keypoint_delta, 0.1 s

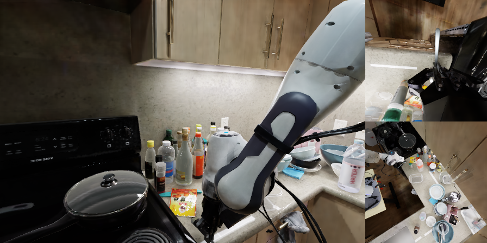R 93 465 469, -7 100 5, -80 -2 -60, 8. Camera 490, 0 20 98, 100 -2 0

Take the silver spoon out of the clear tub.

R498505501498499498511501508
